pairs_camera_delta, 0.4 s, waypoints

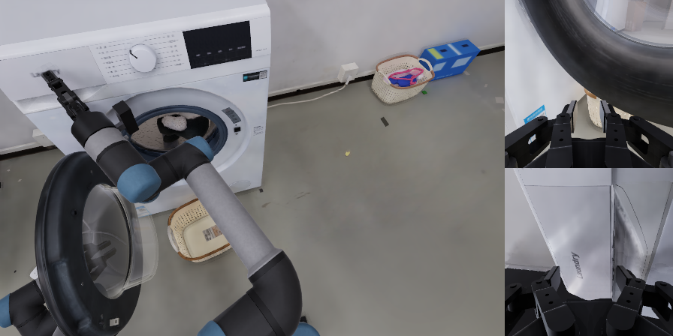R -414 -170 583, -68 -72 13, -19 34 92, 66. L -486 273 919, 69 -44 58, 70 61 -37, 28. Camera 1196, 0 -51 -86

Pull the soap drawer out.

R: position x=+1 y=-5 z=-5 rotation rx=+0.0 ry=+0.0 rz=+0.1 grip=-1 | L: position x=+0 y=+0 z=+0 grip=-1
